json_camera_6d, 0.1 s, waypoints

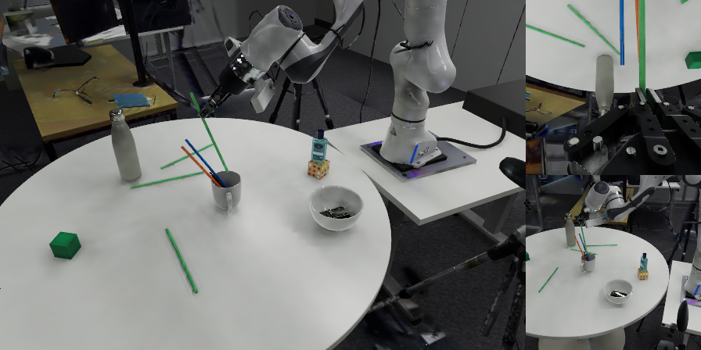R -158 -167 1040, -64 53 56, -26 54 -80, 8. Camera 772, 0 -82 -57
{"arm": {"position": [-0.158, -0.167, 1.040], "rotation": [0.724, 0.657, 0.210, -0.256, 0.539, -0.803], "gripper": 0.008}}

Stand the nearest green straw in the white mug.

{"arm": {"position": [-0.167, -0.163, 1.044], "rotation": [0.686, 0.693, 0.224, -0.298, 0.547, -0.782], "gripper": 0.007}}
